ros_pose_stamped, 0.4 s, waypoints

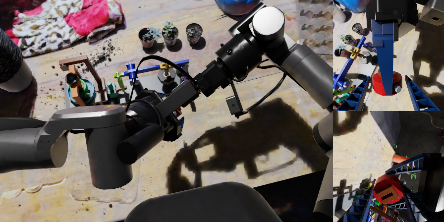R 360 -73 189, -36 85 -39, -34 28 90, 54. L 355 -64 194, 41 -48 -77, -88 -45 -18, 68. Camera 144 -7 841, 30 -6 -95, -21 -98 0
right_pose: {position: {x: 0.3599, y: -0.0734, z: 0.1889}, orientation: {x: 0.247, y: -0.797, z: -0.548, w: 0.053}}
right_gripper: {position: 0.0540}
left_pose: {position: {x: 0.3548, y: -0.0642, z: 0.1941}, orientation: {x: 0.788, y: -0.516, z: 0.322, w: 0.096}}
left_gripper: {position: 0.0681}

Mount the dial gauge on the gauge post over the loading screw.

right_pose: {position: {x: 0.3597, y: -0.0734, z: 0.1889}, orientation: {x: 0.247, y: -0.797, z: -0.548, w: 0.053}}
right_gripper: {position: 0.0129}
left_pose: {position: {x: 0.3580, y: -0.0681, z: 0.1878}, orientation: {x: 0.788, y: -0.515, z: 0.322, w: 0.096}}
left_gripper: {position: 0.0278}
